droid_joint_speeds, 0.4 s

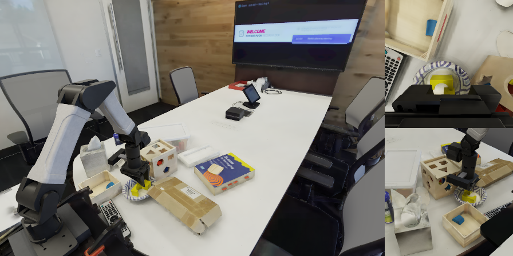R joints 17 133 68 -23 -5 -92, 357 79 49, 0 8 -100, 94 33 3, 26. Camera -10 -493 640, 70 56 -45, 62 -79 -2

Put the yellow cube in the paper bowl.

[0.00, 0.00, 0.00, -0.01, 0.01, -0.01, 0.87]
